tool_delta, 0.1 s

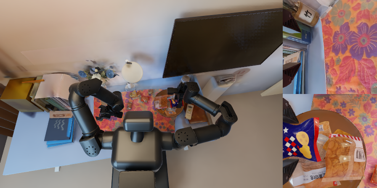R 297 1143 521, -6 99 -12, -3 12 99, 78. L -354 1104 423, -63 71 31, -22 23 -95, 67. Camera 1282, -1 88 47, 100 1 0

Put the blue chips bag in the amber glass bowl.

R500501505500500500496 L500500500500500500501
